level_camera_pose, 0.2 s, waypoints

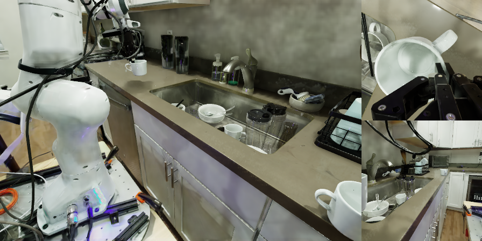R -274 207 1015, 14 99 -4, -91 14 39, 7. Camera 349, 0 50 87, 100 0 0
R432552504514599496409514539007

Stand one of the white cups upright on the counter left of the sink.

R423554513512599495407513535000
